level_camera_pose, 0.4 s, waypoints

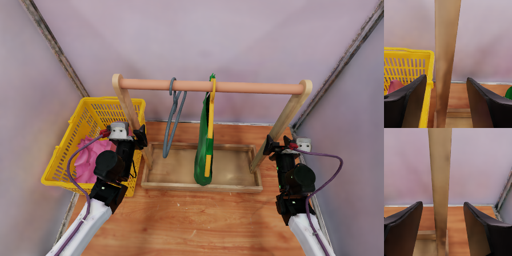R 309 606 386, 7 -15 99, 100 -1 -7, 55. L -206 570 412, 5 -14 99, 100 -4 -6, 56. Camera 949, 0 82 58, 100 0 0
R577652347507485599600499493055 L449642353505486599600496494056

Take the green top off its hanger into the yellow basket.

R577662330506500600600500494056 L447653336505501600600500495056
